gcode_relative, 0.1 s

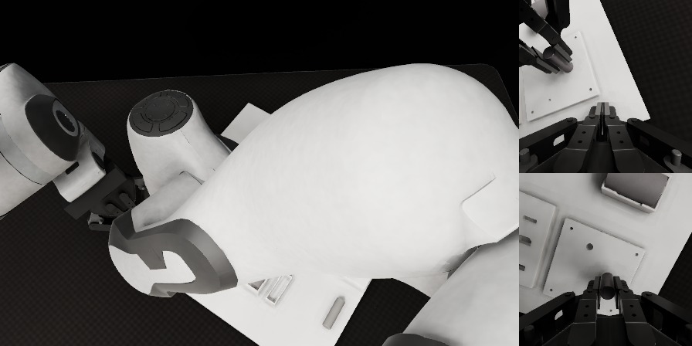R 459 104 50, 0 0 -100, -97 22 0, 15. L 481 194 30, -28 -47 -84, -58 78 -24, 1. Camera 156 5 771, 50 -1 -87, -2 -100 0

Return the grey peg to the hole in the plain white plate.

T1 G91 G1 X-0.3 Y-0.1 Z4.1 A0.0 B0.0 C0.0 S0.0
T2 G91 G1 X0.0 Y0.0 Z0.0 A0.0 B0.0 C0.0 S0.0
